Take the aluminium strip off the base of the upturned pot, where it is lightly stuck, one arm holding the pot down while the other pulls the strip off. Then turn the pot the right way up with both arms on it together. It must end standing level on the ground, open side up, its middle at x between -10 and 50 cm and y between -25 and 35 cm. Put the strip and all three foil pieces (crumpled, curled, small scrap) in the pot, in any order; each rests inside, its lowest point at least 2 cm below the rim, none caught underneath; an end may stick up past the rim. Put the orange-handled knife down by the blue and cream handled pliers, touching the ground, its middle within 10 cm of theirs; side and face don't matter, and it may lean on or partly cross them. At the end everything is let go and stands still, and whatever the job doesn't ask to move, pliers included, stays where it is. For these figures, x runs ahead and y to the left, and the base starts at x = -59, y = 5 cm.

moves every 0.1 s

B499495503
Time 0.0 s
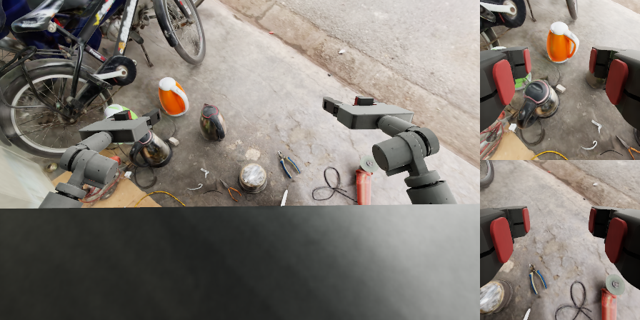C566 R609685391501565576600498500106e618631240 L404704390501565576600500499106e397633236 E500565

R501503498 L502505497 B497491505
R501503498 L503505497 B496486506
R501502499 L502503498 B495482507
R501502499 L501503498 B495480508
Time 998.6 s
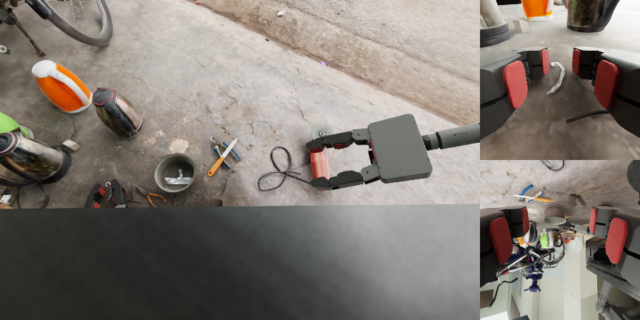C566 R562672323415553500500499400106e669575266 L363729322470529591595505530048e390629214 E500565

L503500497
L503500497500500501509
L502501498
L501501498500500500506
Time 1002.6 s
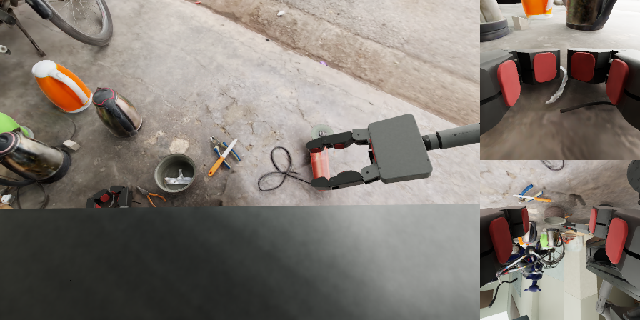C566 R562672323415553500500499400106e669575266 L365731320470529591595503531001e394630219 E500565

L500495500
L500494498
L499492499
L499490499
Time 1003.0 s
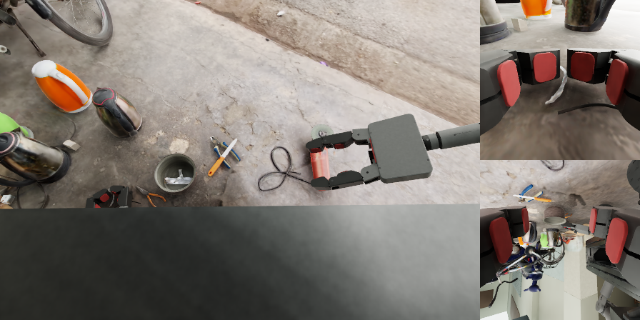C566 R562672323415553500500499400106e669575266 L366729320470530591595503530001e390628213 E500565

L500488499
L500493499
L499498499
hold
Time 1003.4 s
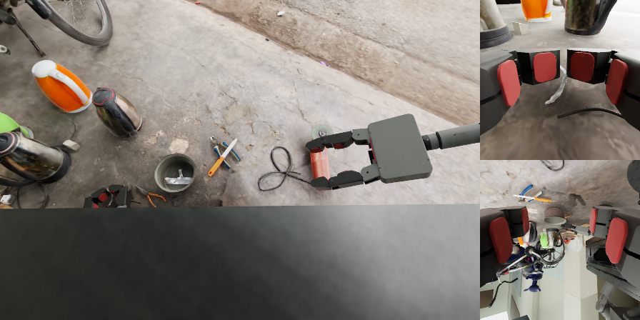C566 R562672323415553500500499400106e669575266 L366726320470530591595503530001e387626206 E500565

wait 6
L503490500498503500500
L507480500496505499500
L508477499495506499500
L509479498494506499500
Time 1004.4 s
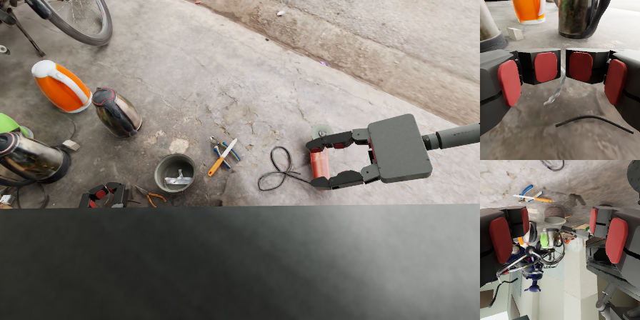C566 R562672323415553500500499400106e669575266 L369718321477535591597504523001e379618194 E500565

L512480499494506499500
L516482499493507498500
L515487500494505499500
L513492501496503500500
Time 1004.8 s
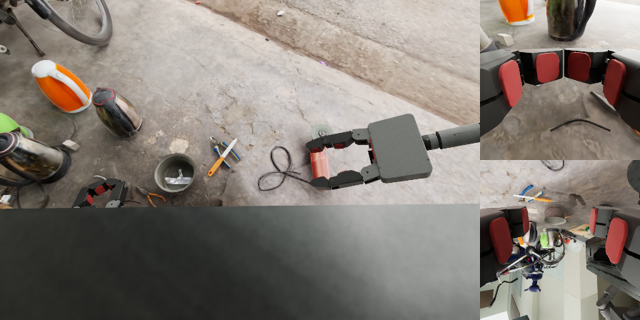C566 R562672323415553500500499400106e669575266 L373710322484542589599505515001e373609185 E500565

L513494501497503499500
L513494501496503499500
L512494502496503500500
L509495502497502500500
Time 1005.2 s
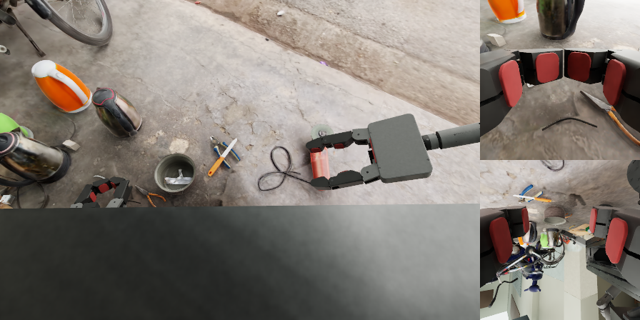C566 R562672323415553500500499400106e669575266 L379708322488546588599505511001e374607182 E500565

L511497501497502499500
L512496502497502499500
L513496502497502500500
L514496502497502500500
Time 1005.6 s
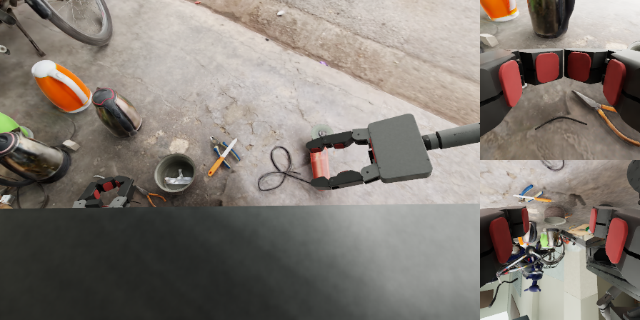C566 R562672323415553500500499400106e669575266 L384707323491550586600506507001e375605180 E500565

L514496502497502499500
L511497502498502499500
L510497502498502500500
L512496503497502500500
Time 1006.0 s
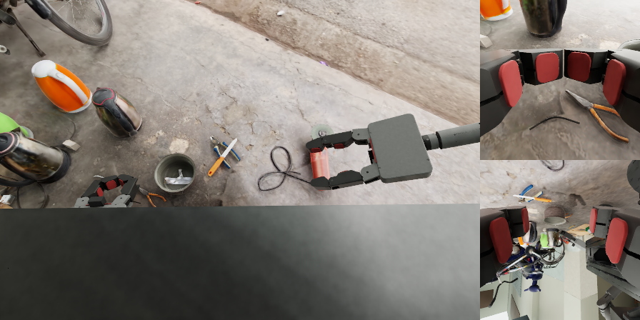C566 R562672323415553500500499400106e669575266 L387705324493553585600506505001e373605180 E500565

L514496503496502499500
L514496503496503499500
L513496503497503500500
L510495503e493498508
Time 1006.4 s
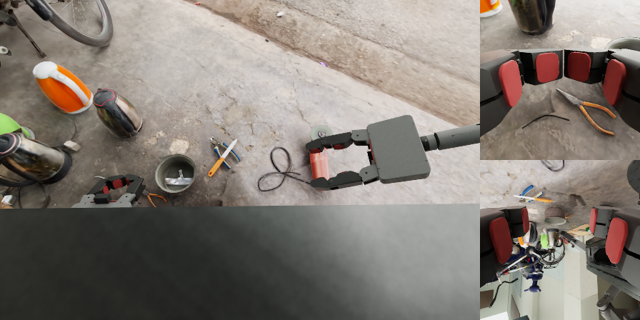C566 R561672323415553501499499400106e666574266 L392705327497558582600506499001e363604188 E500565

L511496502498502500500
L513495503497502500500
L513494504496502500500
L513495503497503499500
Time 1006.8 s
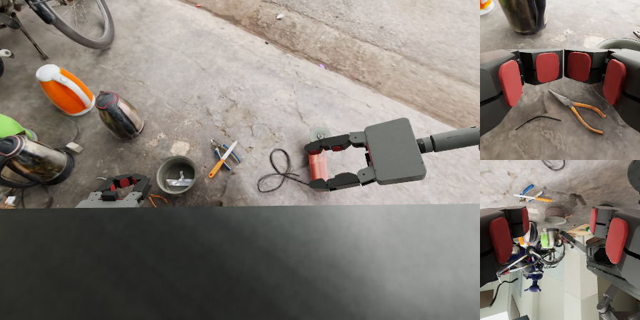C566 R563677323415553500500500400106e669577268 L400708325499561579600505497001e364608190 E500565

R500502499 L513495503497503499500
R500504500 L510497502497502500500
R500504500 L511495503497502500500
R500504500 L513496503497502500500
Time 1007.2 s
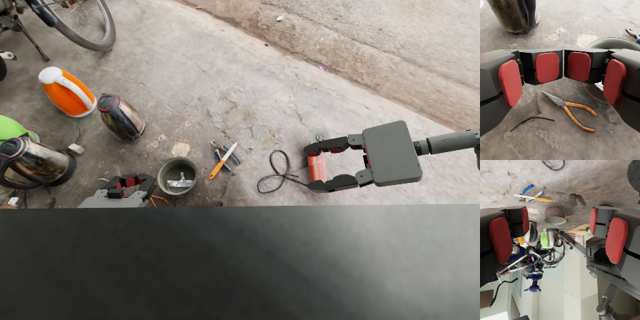C566 R561680322415553500500500400106e665579267 L403710325502564577600505493001e359610195 E500565

R500503500 L514496504497502500500
R500503500 L513497504497503500500
R500503500 L514496504497503500500
R500503499 L511496503497502500500
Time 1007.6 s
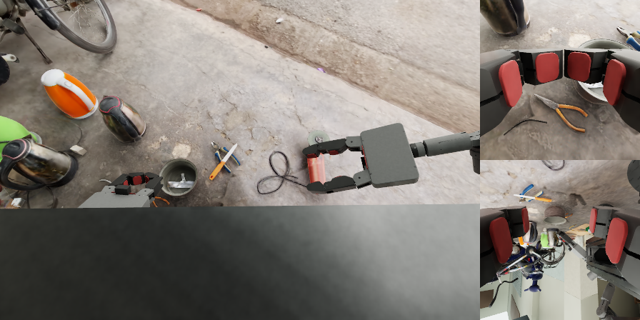C566 R563683322415553501499500400106e666581267 L411712329506567574599504488001e358612204 E500565

R500503500 L511497503497502500500
R500503500 L512498503497503500500
R500503500 L514499503497503500500
R500502500 L514498503497503501500
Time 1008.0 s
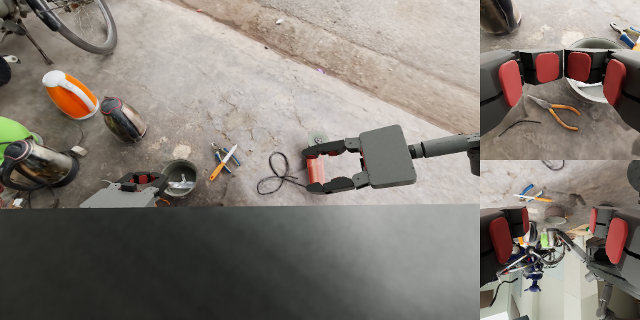C566 R563686324415553501499500400106e664583270 L415715332508571570599504484001e356615214 E500565

R500502500 L514498503497503501500
L514498504497503500500e482499546
L514500504497503500500e483499546
L510499506497504502500
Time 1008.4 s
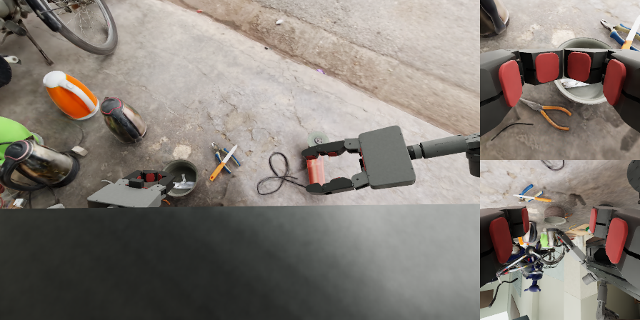C566 R563687324415553501499500400106e664584271 L422715334512574566598503479001e352616227 E500565

L513499504497504501500
L513500503497503500500
L512500503497503501500
L512501503498503501500
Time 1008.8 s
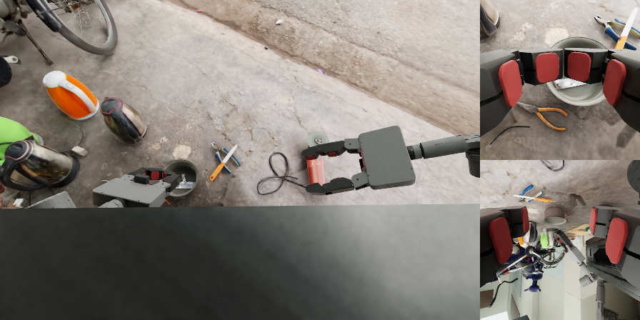C566 R563688324415553501499500400106e664584271 L427716335514577563597504474001e353617235 E500565

L512501503498503500500
L511501502498502500500e501502519
L510500503498502501500e502502518
L508500503498502501500
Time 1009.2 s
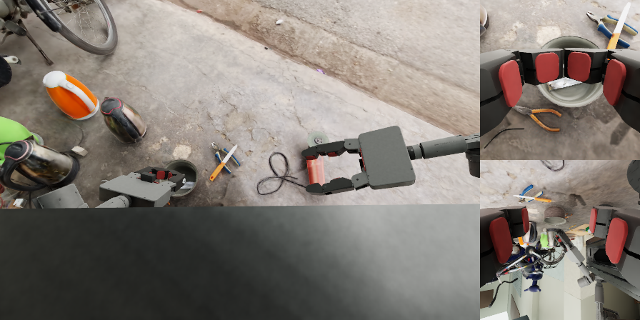C566 R563688324415553501499500400106e664584271 L432717335515579560596503471001e354618241 E500565

L506500502
L506500501499502500500
L506500501
L506500502498501500500
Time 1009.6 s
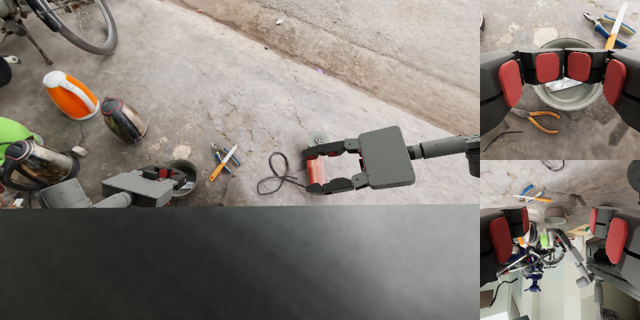C566 R563688324415553501499500400106e664584271 L434717336516580558595503469001e355618243 E500565

L504501501
L505500502499501500500
L504500501
L504499501499501500500
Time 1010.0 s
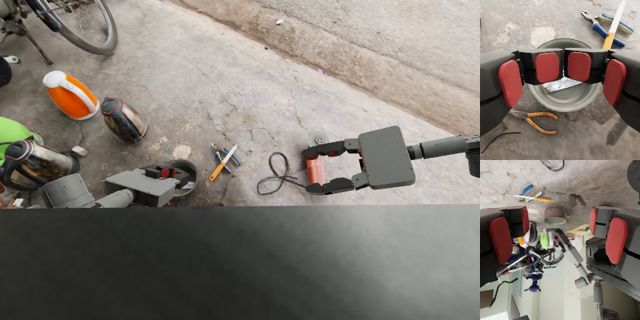C566 R563688324415553501499500400106e664584271 L435717337517581556595503468001e356619246 E500565

L504500501
L504500501499501500500
L504500501
L503500501499501501500
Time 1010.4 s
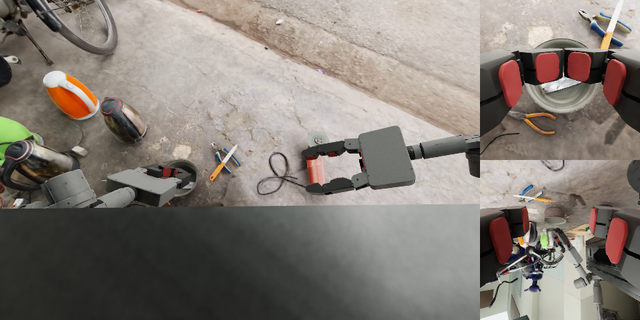C566 R563688324415553501499500400106e664584271 L437717337517582555594503466001e357619248 E500565

L503500501
L504499501499501500500
L504500501
L504500501499501500500e503504499
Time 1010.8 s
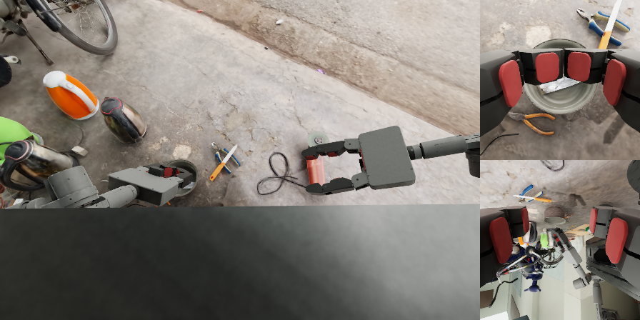C566 R563688324415553501499500400106e664584271 L439717337518582554594503465001e358619249 E500565

L504500501e504504498
L503500500
hold
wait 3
L494499498501500500514
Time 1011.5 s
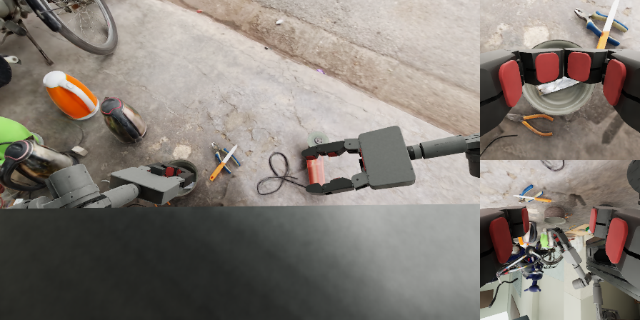C566 R563688324415553501499500400106e664584271 L439717338518582554593503464001e358620248 E500565

L488498497503498500506
L485498497503497500505
L486498496503497499500
L486498497503497499500
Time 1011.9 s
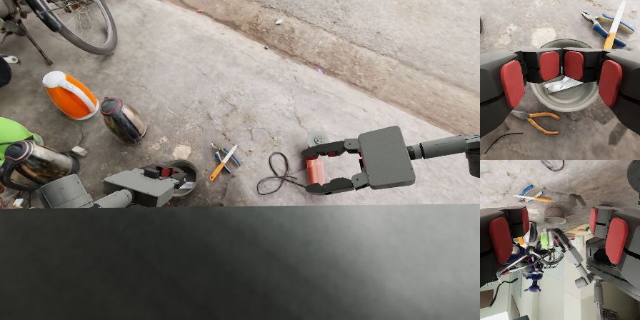C566 R563688324415553501499500400106e664584271 L434717337516580558595504468002e355619243 E500565

L486498496503497499500
L486498496503497499500
L486498496503497499505
L486498496503497500505e492494491
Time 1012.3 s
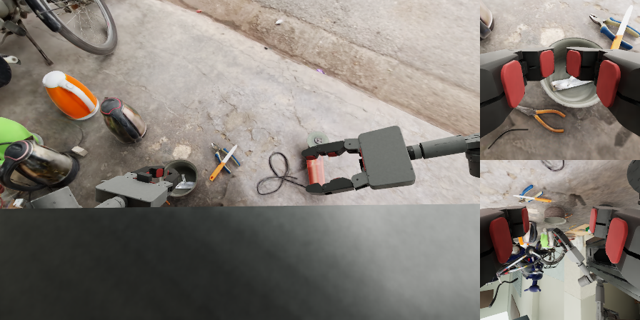C566 R563688324415553501499500400106e664584271 L428716336515577562596504472007e352617236 E500565

L486499497503497500500e492494492
L486498498503497499500
L486499496503497499505
L486498497503497499500
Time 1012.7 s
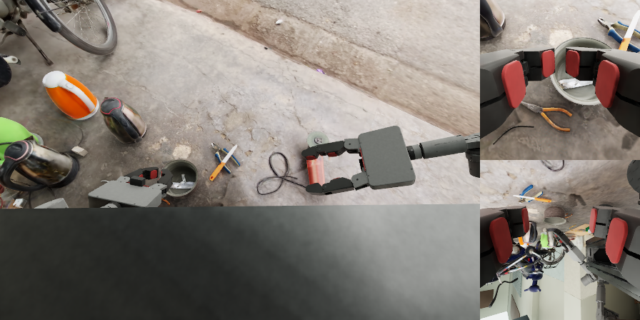C566 R563688324415553501499500400106e664584271 L422715334513574566597504477007e350615231 E500565

L486498496503497499500
L486499497503497500512
L486500497503497500512
L486500497503497499510e496495491
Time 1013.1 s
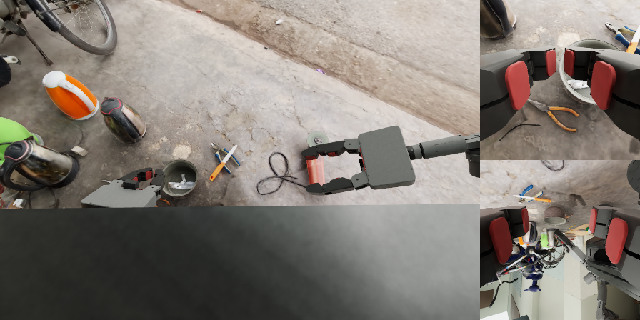C566 R563688324415553501499500400106e664584271 L416714334510571570598504481021e349613225 E500565

L486501496503497499500e496495492
L486501497503497500500
L486501497503497500500
L486500497503496500500
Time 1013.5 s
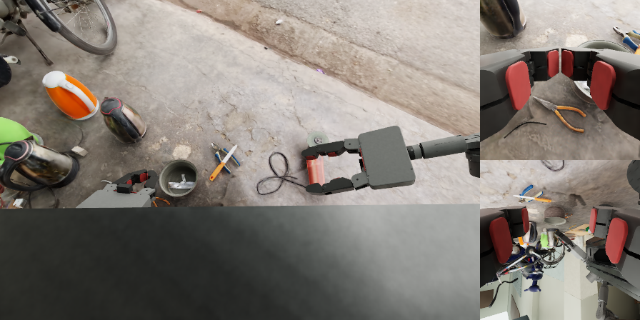C566 R563688324415553501499500400106e664584271 L410715332507568573599504486006e348611221 E500565

L486501497503496500535
L486502497503497500537e502499490
L486503498504497500506
L487503498504496500511
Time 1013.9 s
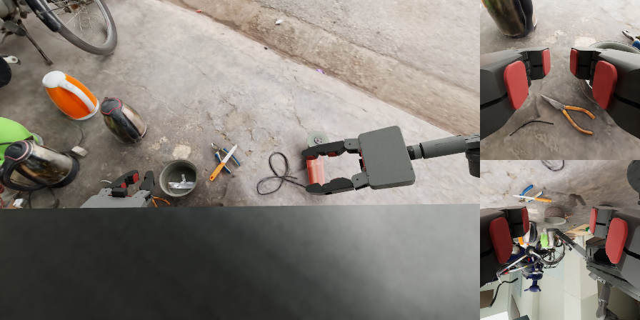C566 R563688324415553501499500400106e664584271 L404716331503564577600505492035e350611216 E500565

L487502497503496500500
L487502497503497500516e503500494
L486503498503497500500e503500495
L486503499503497501525
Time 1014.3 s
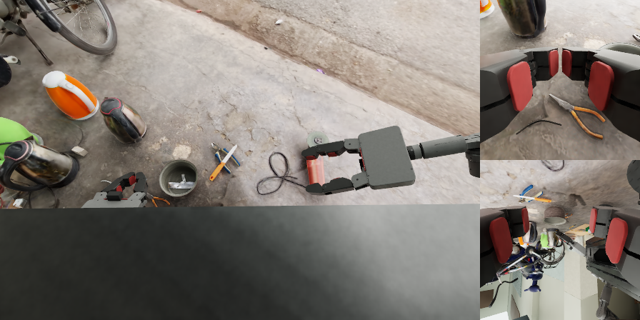C566 R563688324415553501499500400106e664584271 L398717330499560580600505497040e352612212 E500565

L487503498503496500540
L487503498504496500507
L487504498504497500509
L487504498503497500500
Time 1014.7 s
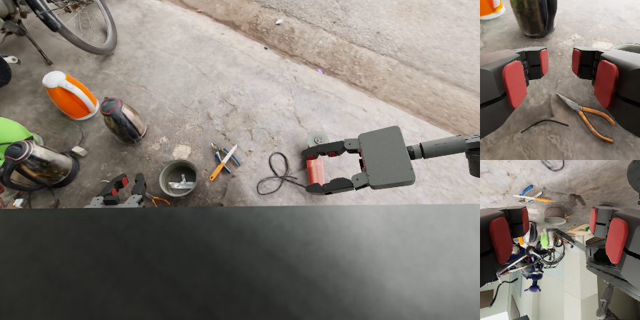C566 R563688324415553501499500400106e664584271 L393719330495556583600505502061e356613208 E500565

L487503498503496500518
L487503498503496500500
L487503498503497501531e506504500
L487503499504497501539
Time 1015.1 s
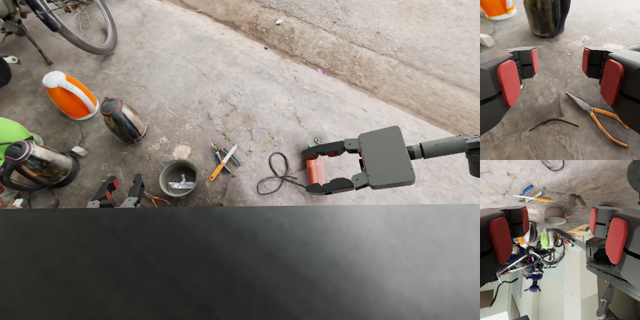C566 R563688324415553501499500400106e664584271 L387721328490553584599506508091e359614206 E500565

L486504499504496500508
L487503499503496500500
L487503499503497500500
L487503499504497500516
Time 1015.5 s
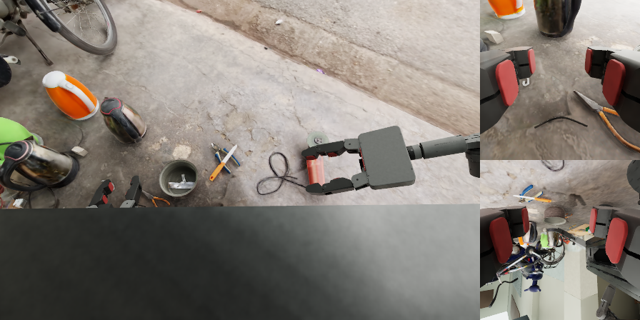C566 R563688324415553501499500400106e664584271 L382724326486549586599505513090e362616206 E500565

L487503498504496500500
L487504499503496500523
L488505500503497501519
L488505500503497501505
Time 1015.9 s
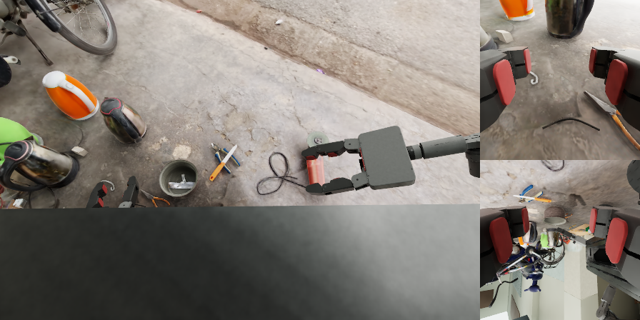C566 R563688324415553501499500400106e664584271 L376726325481545587598505519106e366619206 E500565

L488505500503497500500
L488506500503496500500
L488505500503496500500
L493502501
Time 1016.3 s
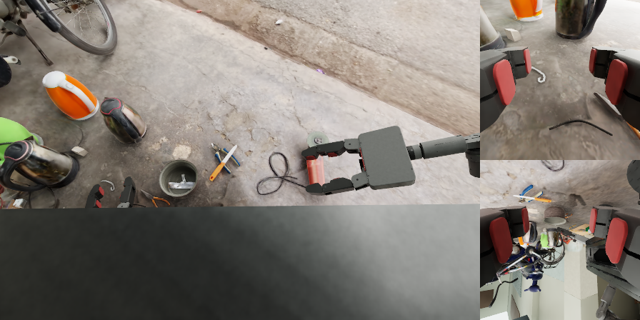C566 R563688324415553501499500400106e664584271 L371729325477542588597504524106e371622209 E500565

L493503501502499501500
L491506500502498501500
L491507500502497500500
L493505501
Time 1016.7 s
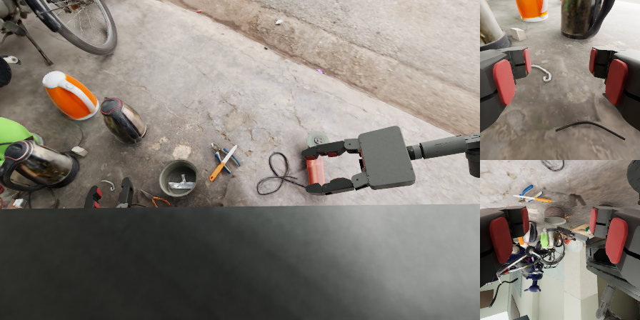C566 R563688324415553501499500400106e664584271 L368731325474540588596505527106e374624211 E500565

L493504502502498501500
L493504501
L496503501
L496503501501499500500
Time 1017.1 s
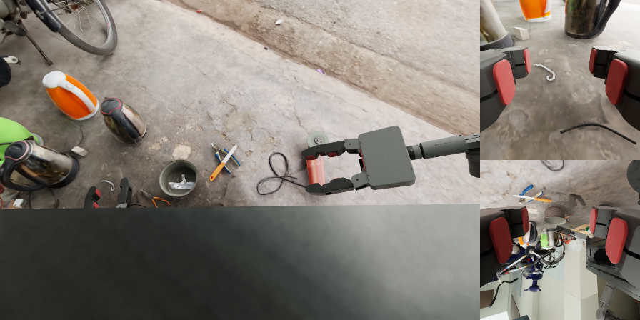C566 R563688324415553501499500400106e664584271 L365733325472538588596505528106e377626214 E500565

L496503501
L496503501501498500500
L496503500
L497502501
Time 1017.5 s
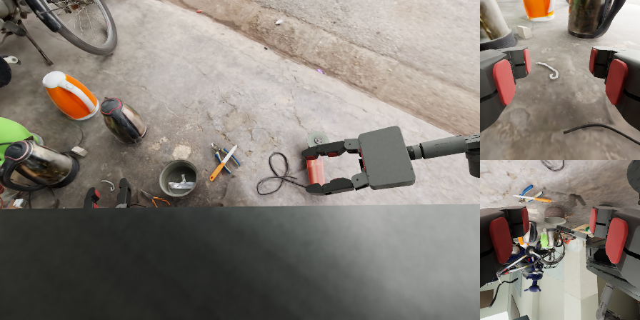C566 R563688324415553501499500400106e664584271 L364735325470537588595505530106e380628217 E500565

L497502501501499500500
L497502500e509504507
L498502501
L498502501501499500500
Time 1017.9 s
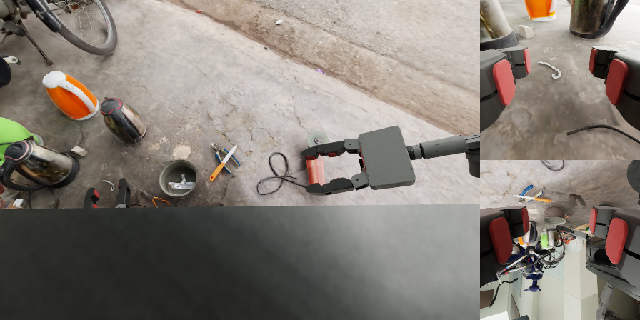C566 R563688324415553501499500400106e664584271 L362736325469536588595505532106e382629219 E500565

L498502501
L499501501
L498501501
L497502500501499501500
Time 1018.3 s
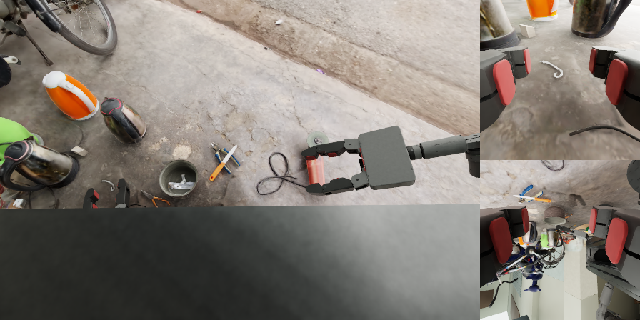C566 R563688324415553501499500400106e664584271 L361737325468536588594505532106e384630221 E500565

L497502500e511504510
L499501502e507502508
L498501501
hold
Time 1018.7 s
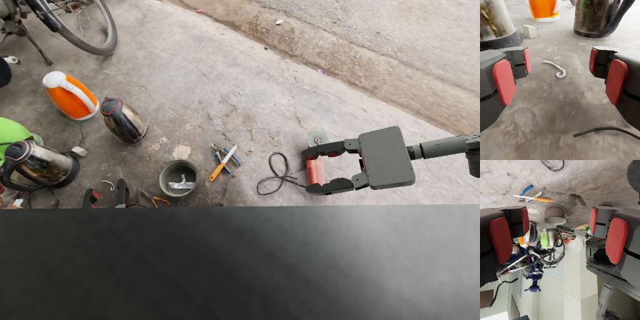C566 R563688324415553501499500400106e664584271 L360737325467535588594505533106e388631225 E500565

hold
hold
hold
L499502506501498500479
L497505510502496500479
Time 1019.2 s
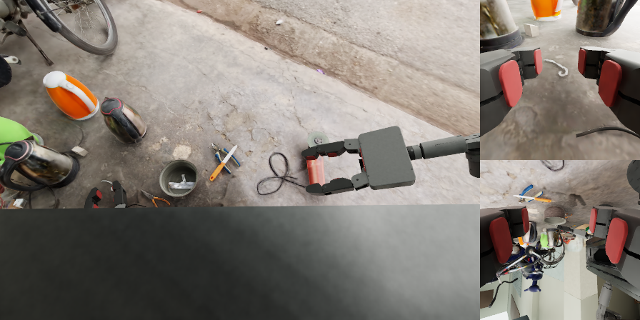C566 R563688324415553501499500400106e664584271 L359739326465535587593505535081e391632229 E500565

L499504514502497500515
L499504512502497501500
L499504506
L498504505501499500494e505508507
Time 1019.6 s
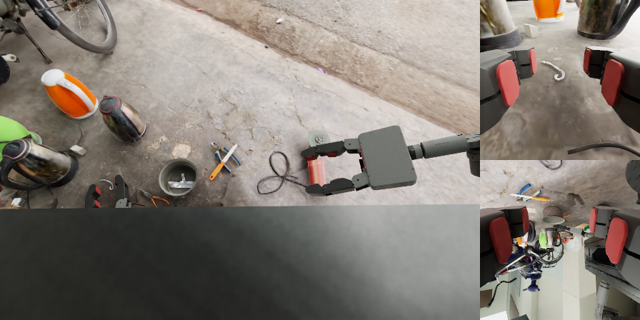C566 R562684320415553500500499400106e665582267 L359736327462533587592505538073e397631233 E500565

R500498500 L498504506501499500475e506505509
R500498501 L498504507501498500508
R500497500 L499503507502498501509
L499504506
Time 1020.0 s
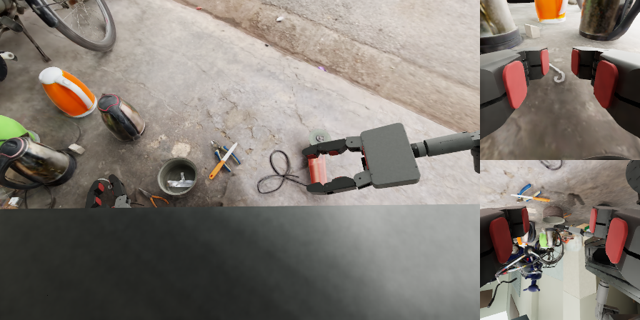C566 R560681320415553499501499400106e665581268 L357734327460531586591504541048e398632233 E500565

L498504505501498500515
R499497500 L498503505
R499497500 L499504503
R500498500 L500505500500500501514
